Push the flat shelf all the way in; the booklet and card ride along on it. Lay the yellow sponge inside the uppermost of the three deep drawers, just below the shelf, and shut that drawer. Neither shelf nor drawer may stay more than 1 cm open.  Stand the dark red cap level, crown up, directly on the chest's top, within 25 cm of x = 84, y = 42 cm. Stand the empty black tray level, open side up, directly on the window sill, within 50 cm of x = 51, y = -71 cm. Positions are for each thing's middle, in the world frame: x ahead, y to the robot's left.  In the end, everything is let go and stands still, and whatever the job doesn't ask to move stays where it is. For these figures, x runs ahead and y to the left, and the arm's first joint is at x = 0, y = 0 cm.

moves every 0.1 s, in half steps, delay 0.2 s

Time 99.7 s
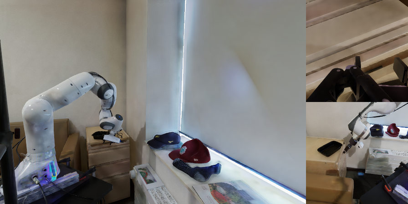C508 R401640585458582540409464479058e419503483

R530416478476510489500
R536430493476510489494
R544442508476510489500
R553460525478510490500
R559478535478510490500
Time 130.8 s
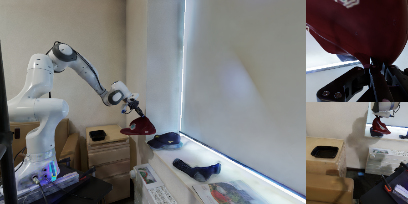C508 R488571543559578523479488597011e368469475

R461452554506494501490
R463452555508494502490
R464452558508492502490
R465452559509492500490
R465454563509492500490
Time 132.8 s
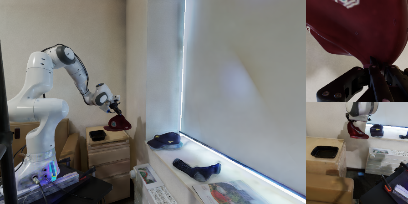C508 R431579591532580550432483572012e366469476

R507484595513478493490
R512492598513478493490
R515502600513480493490
R519510602512480495490
R520514605512478495490
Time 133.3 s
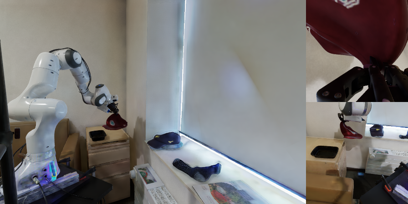C508 R419579605521577560419480555012e374472479

R521518606512478495490
R523520607512478495490
R525522608512480495490
R525524608512480495490
R524526609511480497490
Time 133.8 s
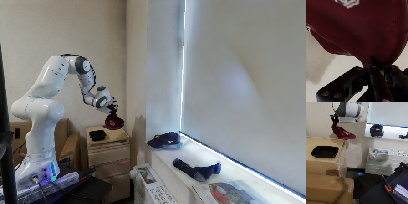C508 R408582619509575566409480535012e384479485

R522530608511480497490
R525532608510480499490
R526536606508478498490
R529538605507478499490
R529540605507480499490
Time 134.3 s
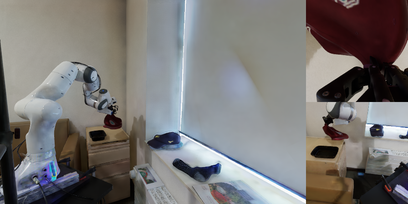C508 R397585635496571571403480514012e391490492

R535552597507484499490
R542566590505486498490
R556586568504494500490
R569600549
R578604532500508500490
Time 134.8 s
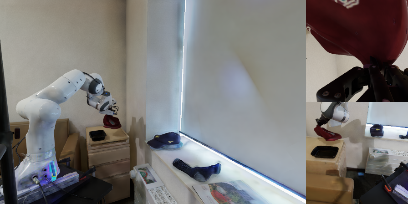C508 R388590648483568571402481495012e396504498

R581600522498510499490
R579586519499510497490
R575572517501510498490
R572564515501510498490
R573560513501512498490
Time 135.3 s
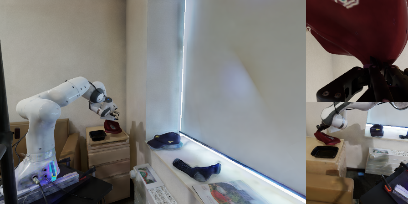C508 R389603650481568571402480493012e398516502

R572556510499512497490
R572558506499512497490
R571558505500512496490
R568556506500512496490
R570554507500512496490
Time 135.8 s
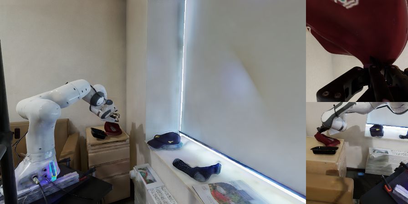C508 R389607651481567571402479493012e398521502

R570552507500512496490
R569546508500512496490
R569540508500512496490
R569536508500512496490
R570532507500510496490
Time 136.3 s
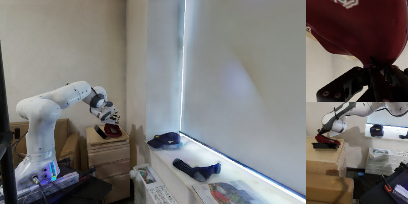C508 R390611651481567571403479494012e398524503

R568532506500510496490
R566528505500510496490
R554518505499510497490
R536512502499506497490
R515502502
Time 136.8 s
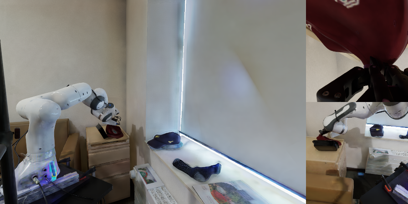C508 R396615652484567572402481496011e398527503

hold
hold
hold
hold
R498498499497500501521
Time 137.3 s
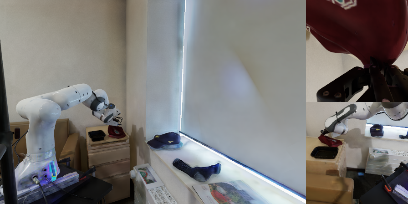C508 R398615652485567573402481498011e399529503

R498498499498500499521
R498498499498500499520
R497498498500500500510
R494498499
R494496499
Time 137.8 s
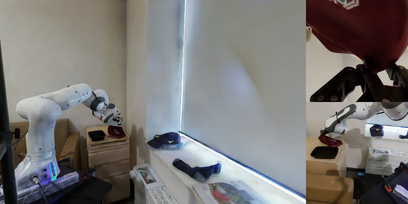C508 R399615652486567572402481498032e398529503

R494496499
R494496499
R495496497
R497496498
R499496497
R501478487497500498500
R505458475495498497500
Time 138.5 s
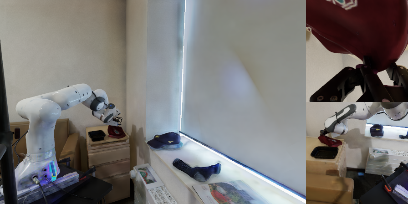C508 R398615652486567572402481498032e398527503

R496444457490496490500
R487438440484494484500
R468454425476492477500
R450472417469490474500
R436488414464490471505
